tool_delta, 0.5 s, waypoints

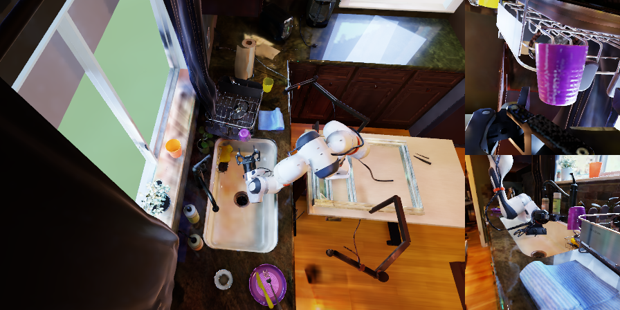R 88 1345 764, -14 -14 98, -97 20 -11, 88. Camera 1428, 0 89 47, 100 0 0

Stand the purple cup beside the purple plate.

R506497587500500505501
